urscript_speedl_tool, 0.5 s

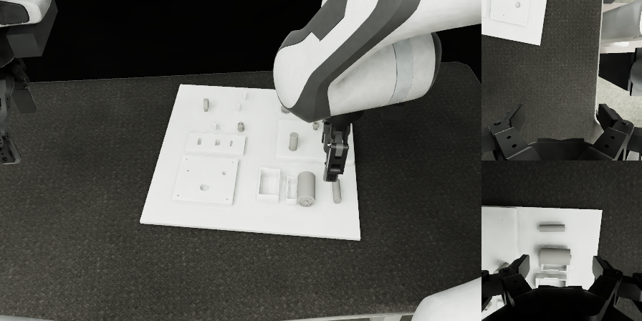R 137 582 538, 0 100 1, -8 1 -100, 76. L -276 410 426, 2 100 -4, 9 -4 -100, 85. Camera 706, -1 74 67, 100 1 0

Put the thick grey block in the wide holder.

speedl(in_tool([-0.023, -0.012, 0.055, 0.00, -0.01, 0.03]), a=5) # right
rq_move(28) # right
speedl(in_tool([0.000, 0.000, 0.000, 0.00, 0.00, 0.00]), a=5) # left
rq_move(0) # left
